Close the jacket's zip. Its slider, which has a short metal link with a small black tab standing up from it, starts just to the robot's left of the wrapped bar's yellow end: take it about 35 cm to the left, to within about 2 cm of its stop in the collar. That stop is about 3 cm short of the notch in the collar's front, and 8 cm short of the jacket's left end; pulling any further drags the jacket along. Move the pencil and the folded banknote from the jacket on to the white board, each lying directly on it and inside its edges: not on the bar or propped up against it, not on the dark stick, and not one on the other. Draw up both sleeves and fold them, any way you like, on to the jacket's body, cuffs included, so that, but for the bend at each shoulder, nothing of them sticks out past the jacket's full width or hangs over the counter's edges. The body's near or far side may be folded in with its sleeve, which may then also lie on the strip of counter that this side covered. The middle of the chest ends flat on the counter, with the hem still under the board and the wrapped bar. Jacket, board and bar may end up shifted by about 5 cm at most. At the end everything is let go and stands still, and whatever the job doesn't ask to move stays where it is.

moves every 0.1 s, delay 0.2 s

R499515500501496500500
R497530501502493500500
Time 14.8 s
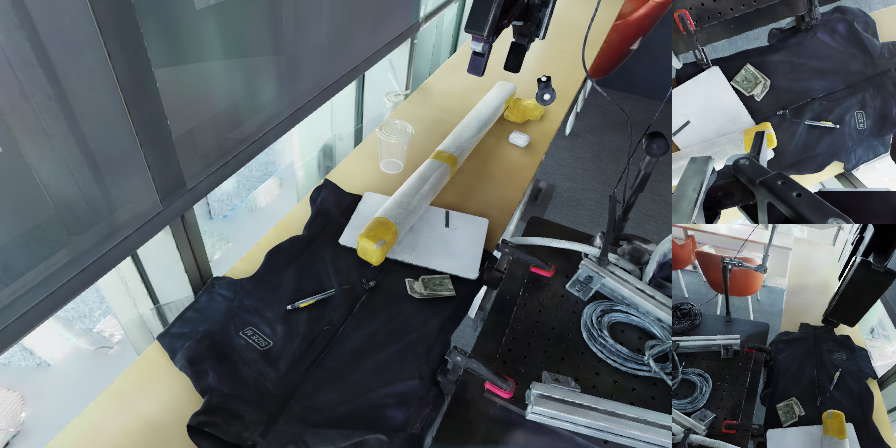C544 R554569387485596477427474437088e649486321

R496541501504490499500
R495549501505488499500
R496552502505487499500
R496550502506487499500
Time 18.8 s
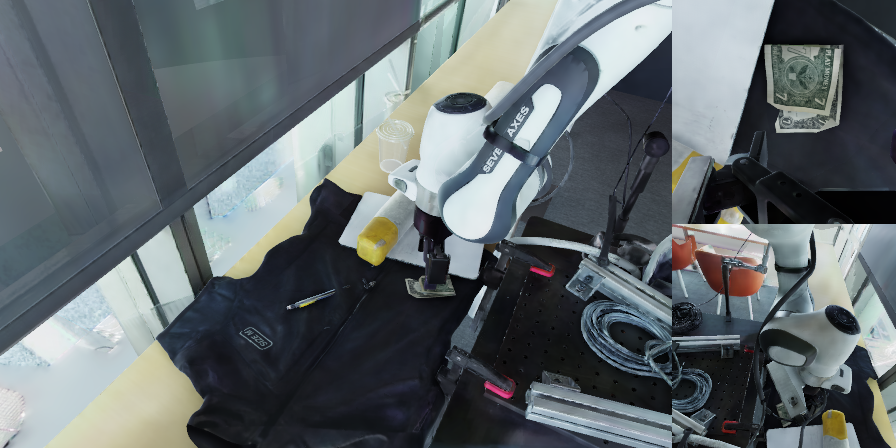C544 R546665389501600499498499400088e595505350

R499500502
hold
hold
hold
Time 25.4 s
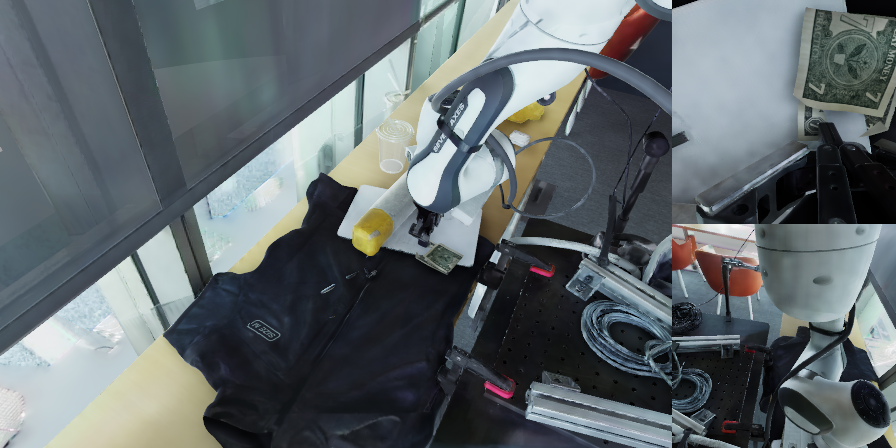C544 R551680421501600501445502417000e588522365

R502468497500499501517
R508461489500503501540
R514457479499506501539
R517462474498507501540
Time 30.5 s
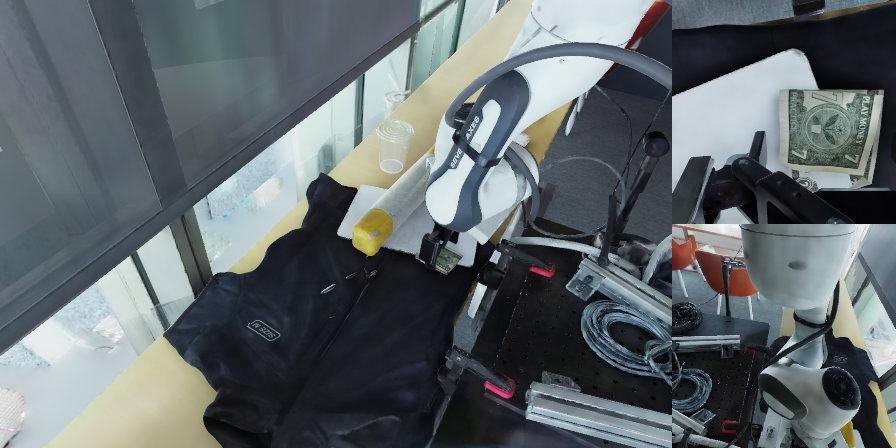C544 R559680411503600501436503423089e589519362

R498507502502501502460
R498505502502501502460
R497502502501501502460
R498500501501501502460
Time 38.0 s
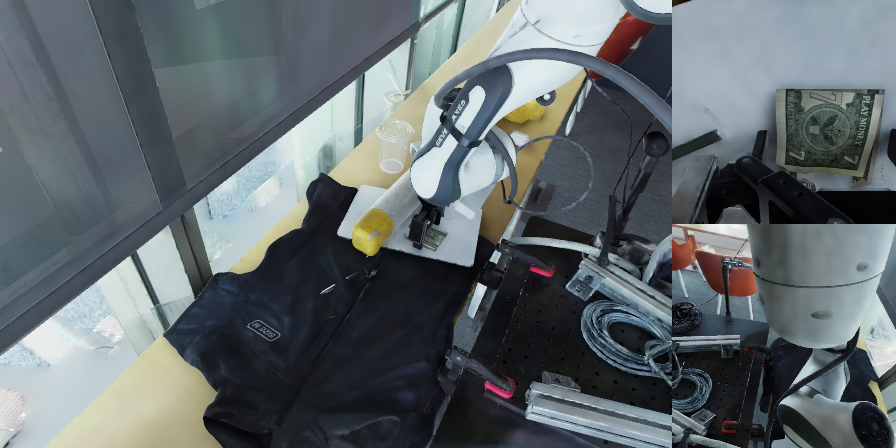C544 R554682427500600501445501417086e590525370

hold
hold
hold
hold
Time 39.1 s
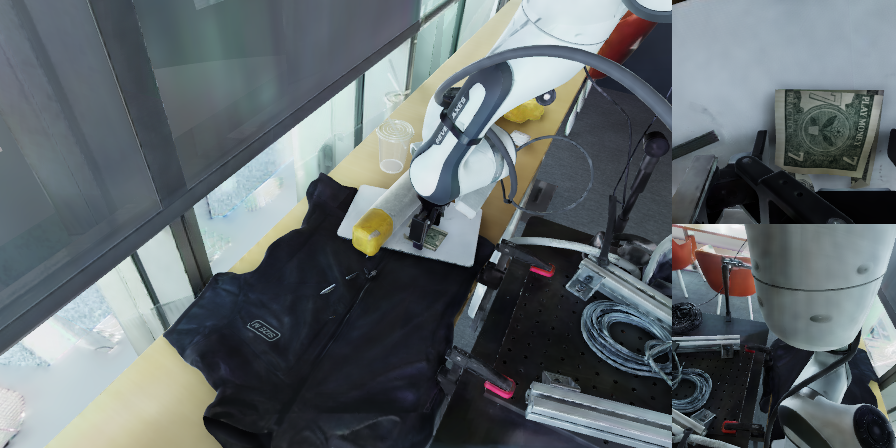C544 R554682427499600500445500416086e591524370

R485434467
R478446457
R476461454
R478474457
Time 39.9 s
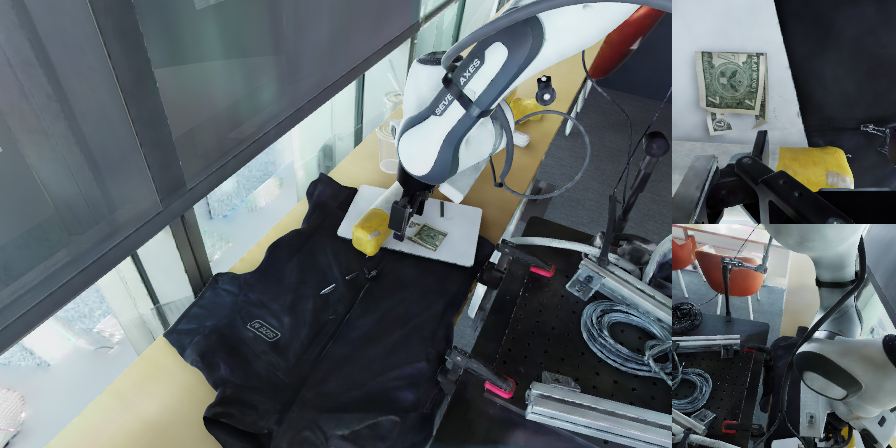C544 R539661412498600498448497415086e594510355

R471496482502478498495
R467498484502475499493
R465502487502473499500
R464506489502473499494
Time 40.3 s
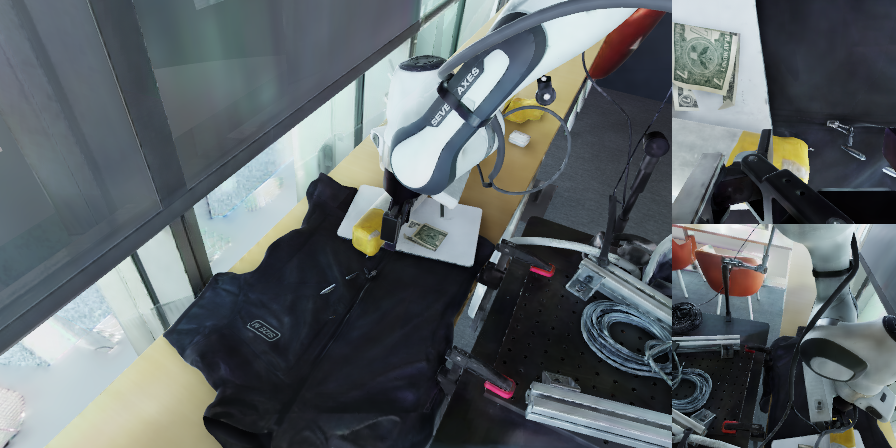C544 R532659405499600499462498407080e592509353

R463510491502472498500
R462512492502472498495
R460513492502472499500
R460513492502472499495
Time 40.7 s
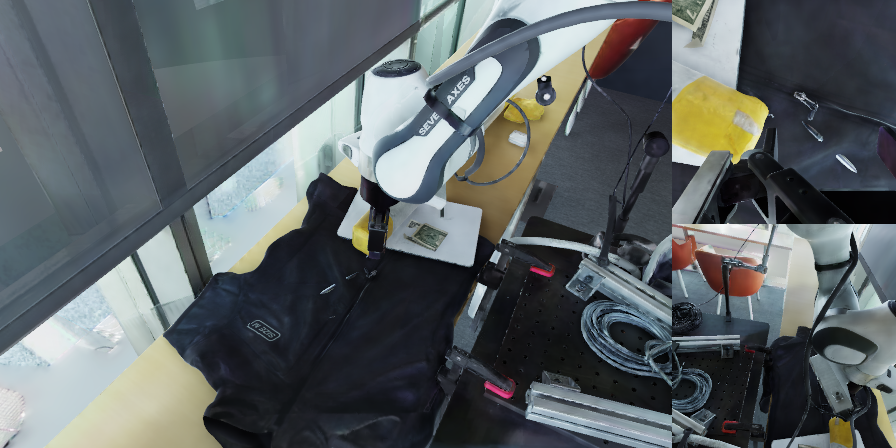C544 R522659399498600499489499401074e590511352

R460513492502472499500
R462512493502474499494
R466512495502477499500
R471511497502480499500
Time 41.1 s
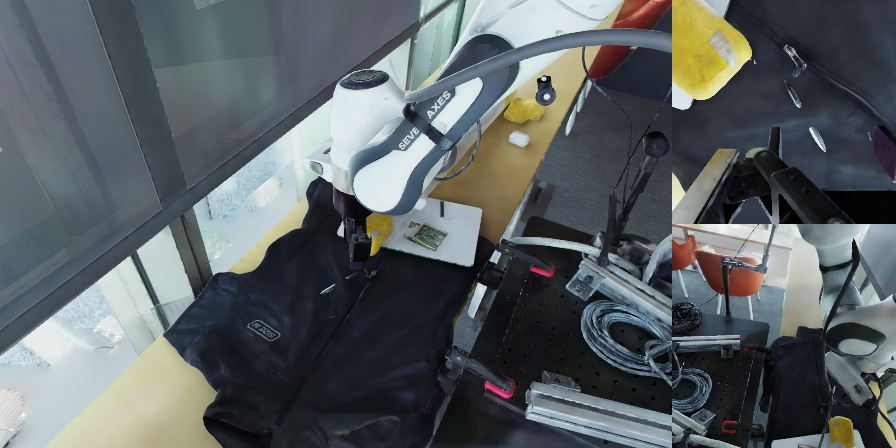C544 R510660395498600499517499401068e586515353

R480510500502487499500
R483509501502489499500
R486508501502490499500
R486508500502490499500
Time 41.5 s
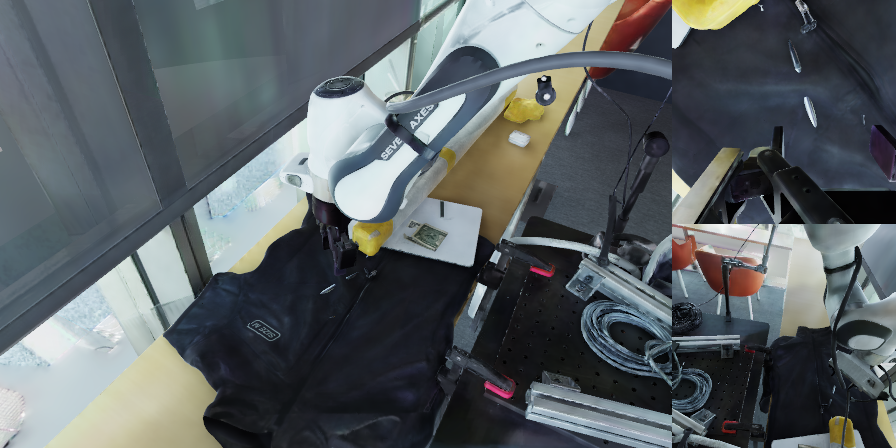C544 R503662392498600499535499406065e583519354

R487508500502491499500
R488508500502492499500
R488508500502492499500
R489507500502492499500
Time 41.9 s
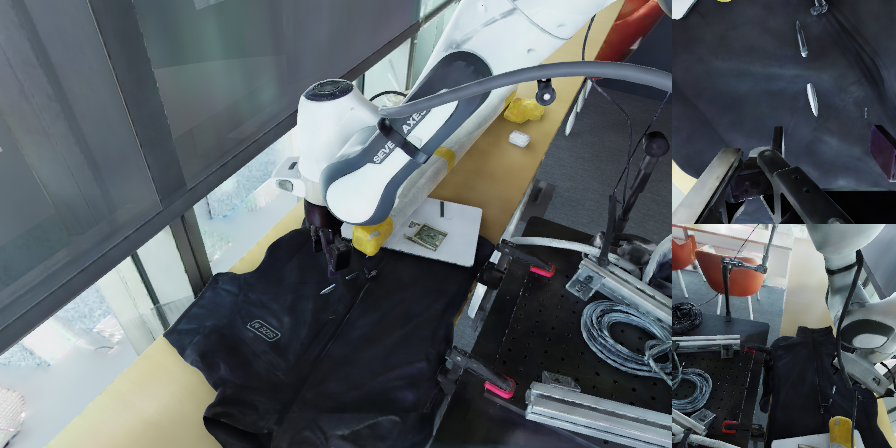C544 R499662391499600499542499409065e582521354

R490507501502494499500
R493507502502496499500
R496507503502497499500
R497506503502498499500
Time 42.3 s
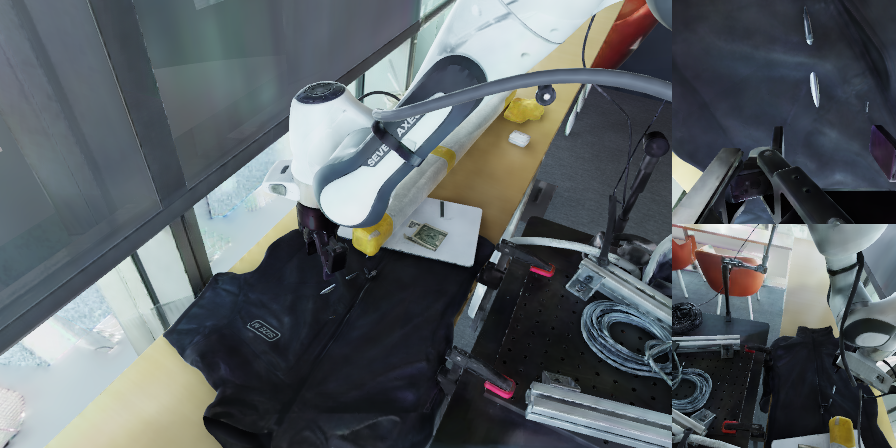C544 R497663390499600498548499412065e581522354

R498506503
R498505502
R499504501
R499502500
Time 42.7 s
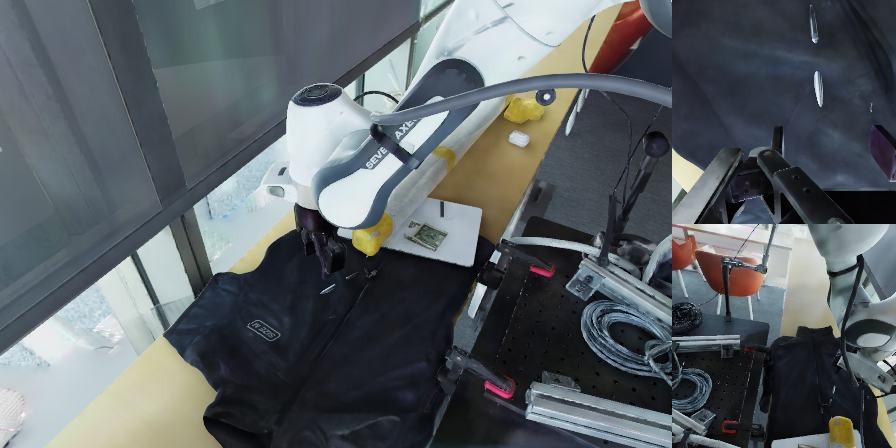C544 R496663391499600499550500413065e580523354

hold
hold
hold
hold
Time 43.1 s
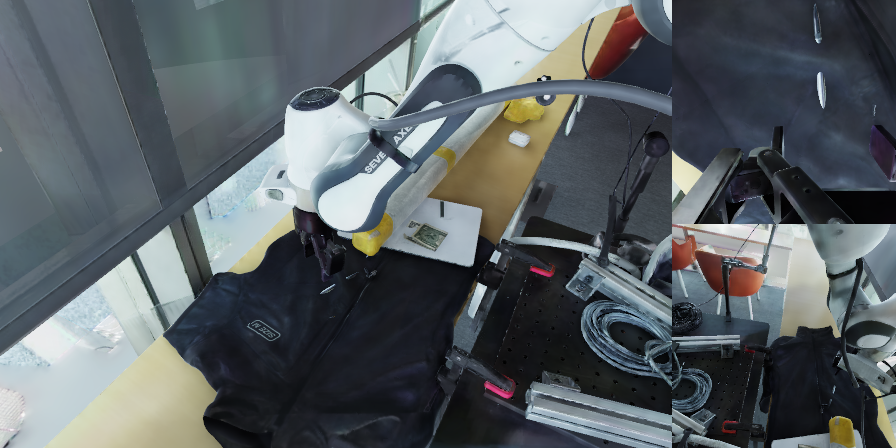C544 R496664391500600500550500414065e580524355

hold
hold
hold
R507513502500495500464
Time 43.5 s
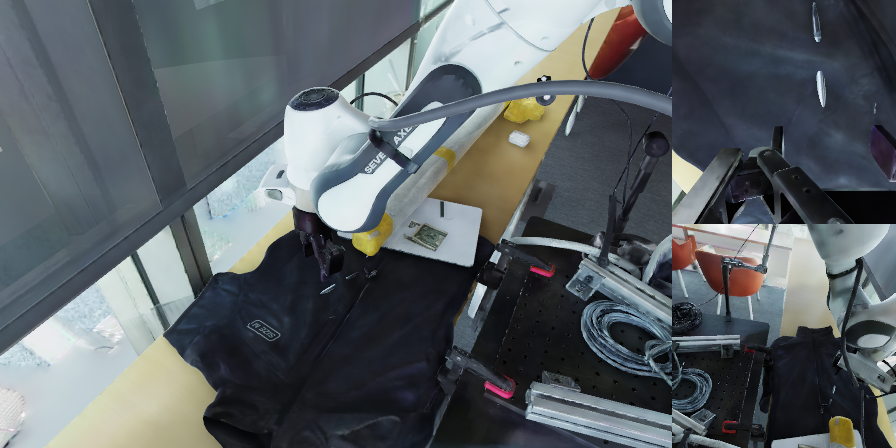C544 R495664391500600500550500413065e580524355

R512525504500491500464
R515534505500488500466
R514532505500489501476
R509530504500492502483
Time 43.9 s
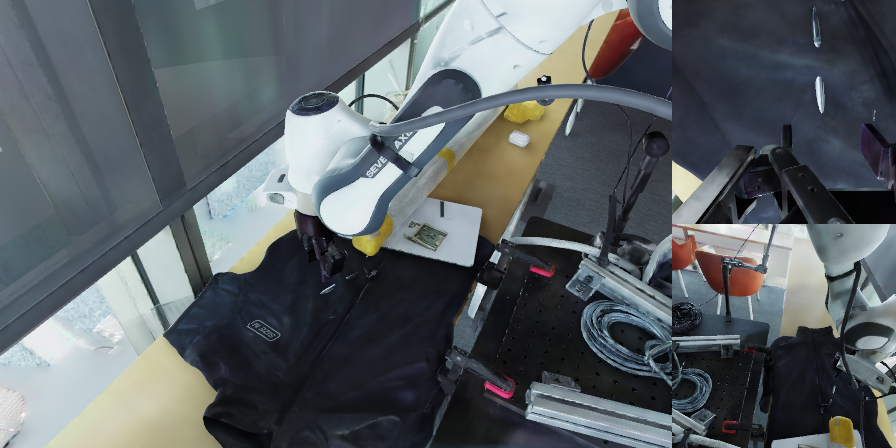C544 R497667391501600500553500415048e579526355

R504525503500494502493
R501520502500495503500
R498515502500496503500
R497513503500497503500
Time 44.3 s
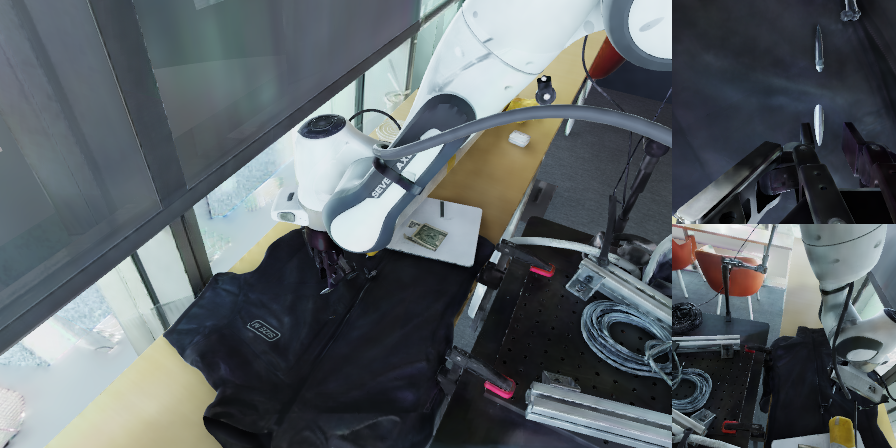C544 R501676392503600500557499418027e577530357

R496512504500497503500
R496512505500497503500
R496512505500497503500
R496513505500497503500
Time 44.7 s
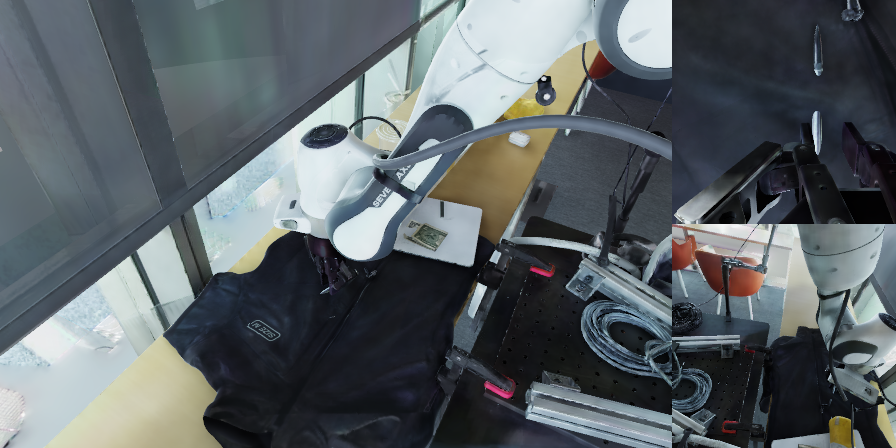C544 R501679391502600500558499419027e577532358

R496513505500497503500
R496510505500497503473
R496507505500497503473
R496504505500498503476
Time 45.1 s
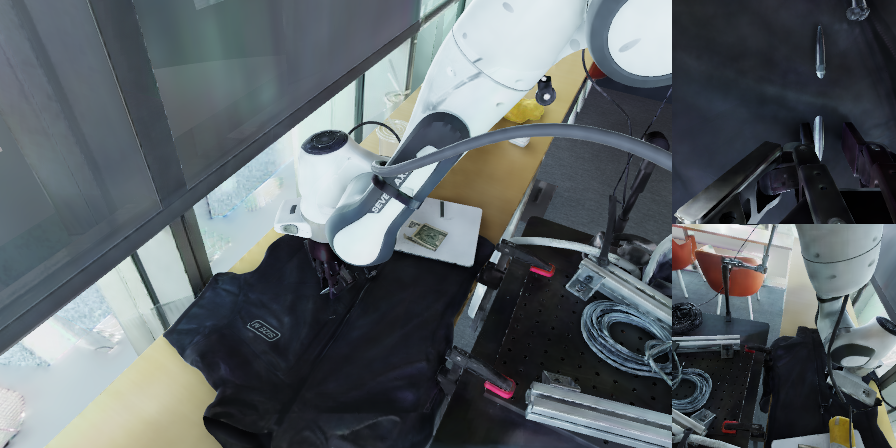C544 R501682391502600500558499419026e576534358

R496503505500498503486
R497502504500498502493
R498502501500499501493
R498502499499499501493
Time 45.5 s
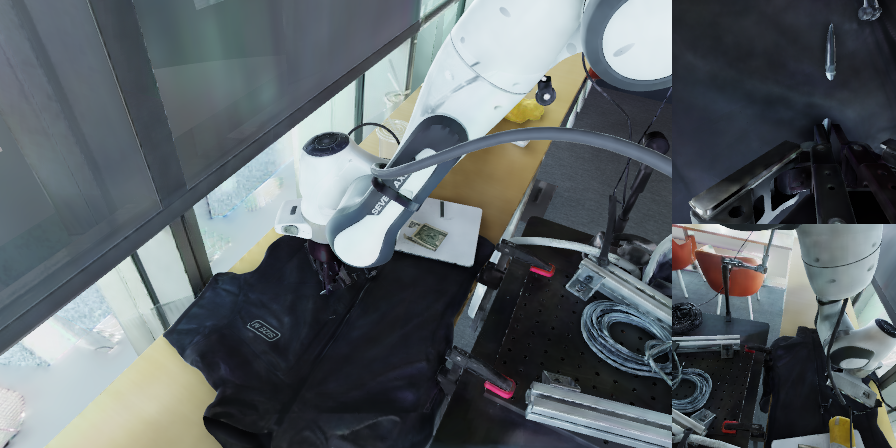C544 R501683392501600501559500419007e576535359

R499502499
R499501499
R499501499
hold
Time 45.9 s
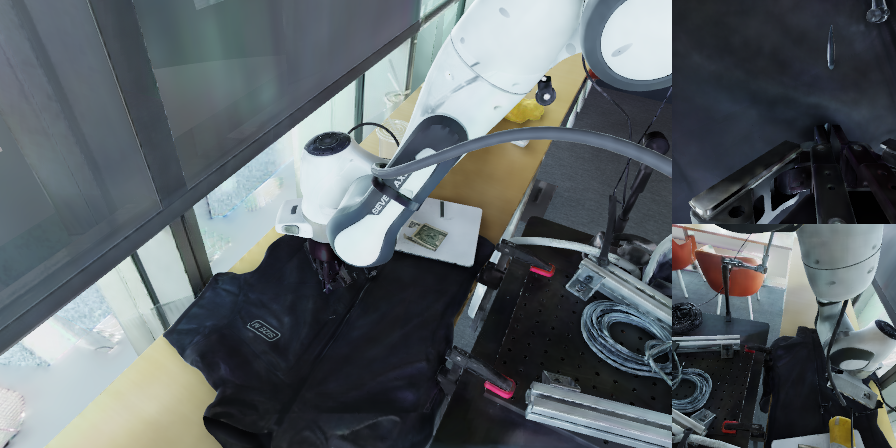C544 R501683393500600500560500420007e576535359

hold
hold
hold
hold
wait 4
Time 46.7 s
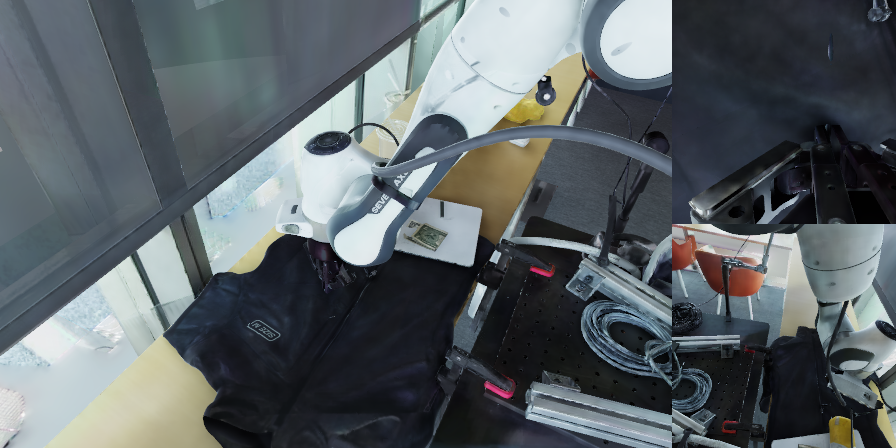C544 R500683393500600500560500420007e576535360

hold
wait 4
R500501499500500500514
R500501499500500500511
R500501499500500500510
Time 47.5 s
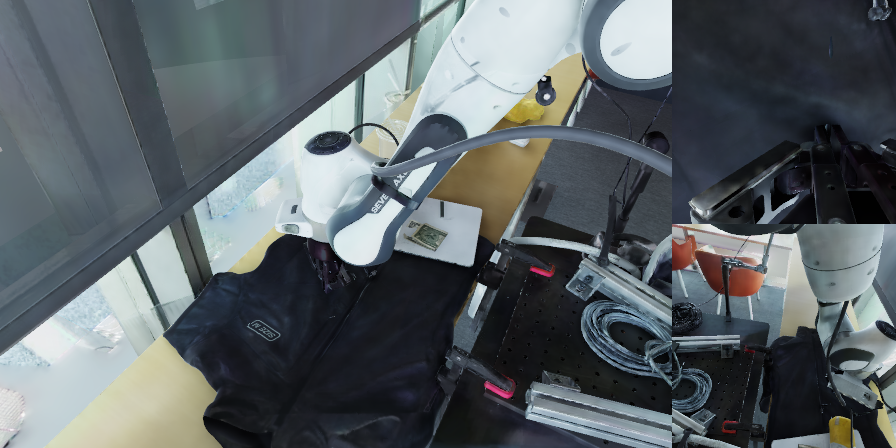C544 R500683393500600500560500420008e576535360

hold
R502501501
R503501501
R503501501
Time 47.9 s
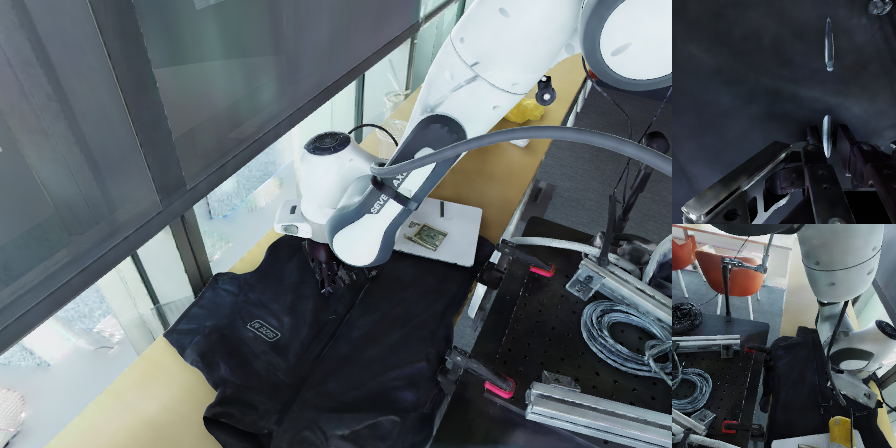C544 R500683392499600500560500420018e576535360

R503501501
R503501501
R503501501
R503501501
R502501501
R502502501
R502504502
R502504502501500499482
R502504502501500499482
R502504501501500499485
R502504500500500499493
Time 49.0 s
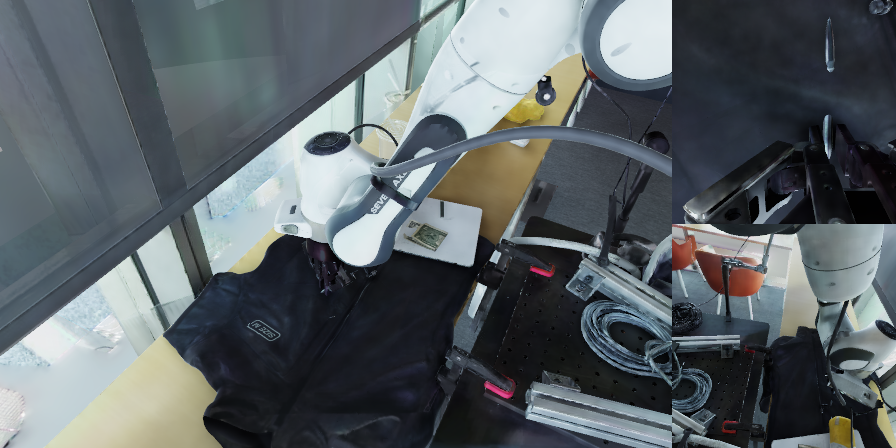C544 R500683392499600500560500420012e576535360

R502504500500500499493
R502504500500500499493
R502504500
R502504500
R502504500
R502504500
R502504500
R502504500
R502504500
R502504500
R502504500
R502504500
R502504500
R502504500
R502504500
R502504500
R502504500
R502504500
R502504500
R502496500
R502489500
R502481500
R502474501
R502474501
R502474500
R502475500
R502476500
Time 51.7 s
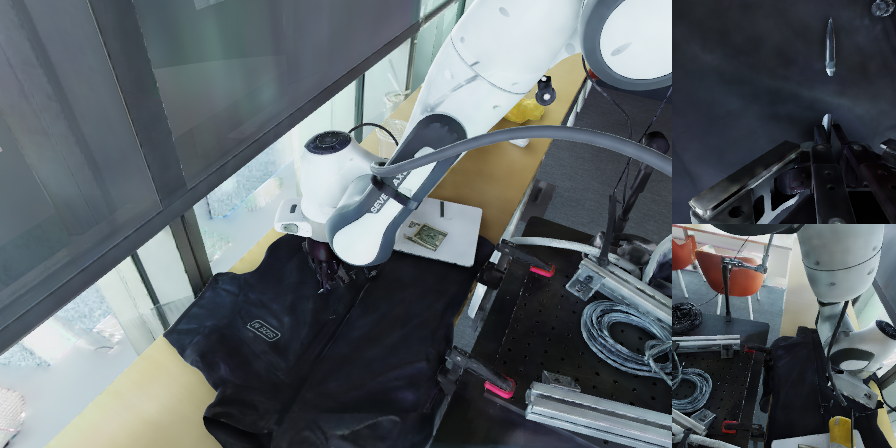C544 R499683393499600500560501420008e576535360

R502476500
R502477500
R502478500
R501483500
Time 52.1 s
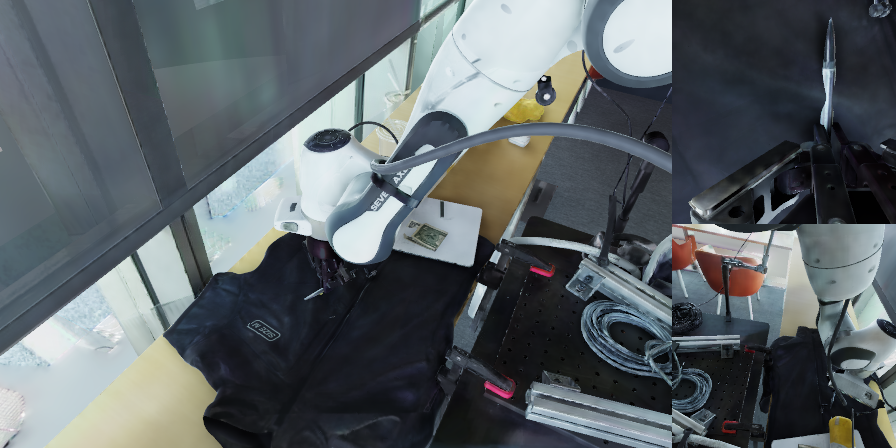C544 R500681393499600500560500420008e576534359

R502491498
R502499496
R501505496
R500506497
